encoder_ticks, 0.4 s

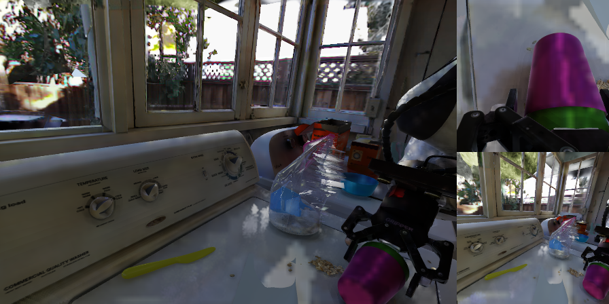R joints 21 16 0 -136 76 138 41, 441 291 32, -5 69 -72, 100 6 -1, 88. Camera 347 679 313, 78 -57 -26, -57 -82 7
2287,2228,2047,502,2917,3621,2515,88

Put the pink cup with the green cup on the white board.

2296,2230,2046,501,2918,3643,2513,36
